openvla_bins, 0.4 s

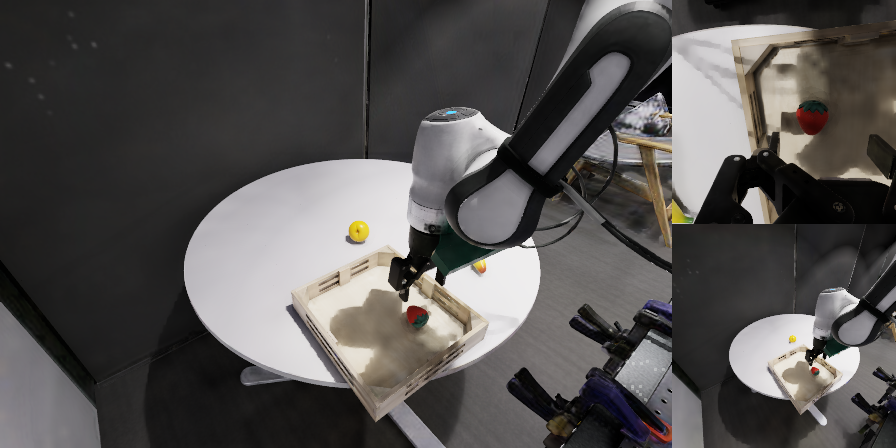R 169 132 646, 4 82 57, -89 28 -35, 81. Camera 588, -4 -82 -57

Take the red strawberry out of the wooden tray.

129 145 140 128 128 128 249
